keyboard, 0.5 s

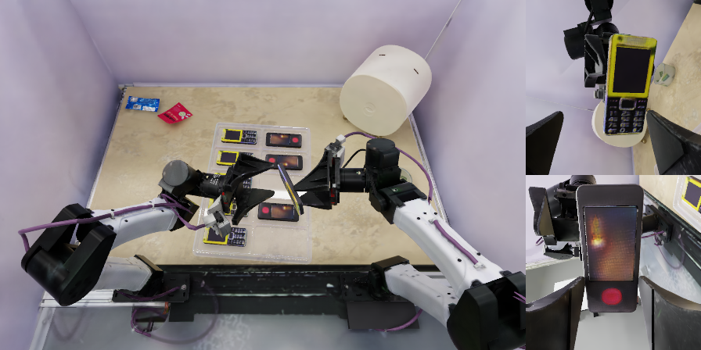R 91 614 291, -97 21 12, 20 97 -13, 55. L 15 595 307, 97 -11 -21, 5 96 -27, 86. Camera 859, 0 88 48, 100 -1 0

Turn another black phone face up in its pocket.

R> d1 r6 s2 k3 e3 j2 x14
